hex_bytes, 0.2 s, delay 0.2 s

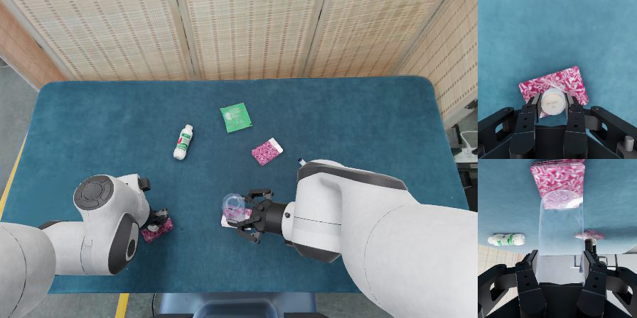R -27 737 156, -82 50 26, -31 0 -95, 53. L -268 803 132, 0 100 -1, 97 0 25, 29. Camera 843, -2 92 38, 100 3 0

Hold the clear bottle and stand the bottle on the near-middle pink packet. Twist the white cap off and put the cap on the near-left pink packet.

81E7FD80B800800800D988118028248037F87FEFFE
